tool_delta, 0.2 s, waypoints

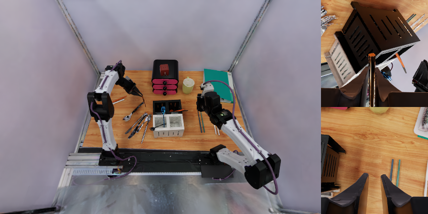R 219 740 476, -15 51 85, 99 2 16, 15. L -150 775 568, 62 78 1, 64 -51 57, 7. Camera 943, -2 86 52, 100 2 0

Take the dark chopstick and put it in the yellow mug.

R523479489500508500499 L485507487496489484493
